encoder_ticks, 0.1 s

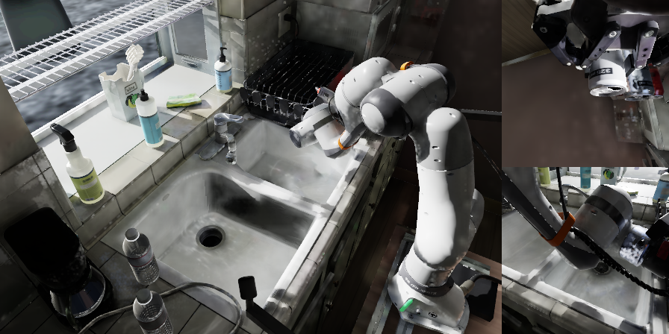R joints -7 22 -23 -122 -90 101 -37, 375 -499 124, -38 -93 -1, 93 -38 0, 55. Camera 109 718 907, 39 -62 -68, -85 -53 -2
1964,2295,1788,655,1025,3201,1628,55

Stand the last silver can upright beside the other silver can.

1965,2295,1789,657,1025,3200,1626,57
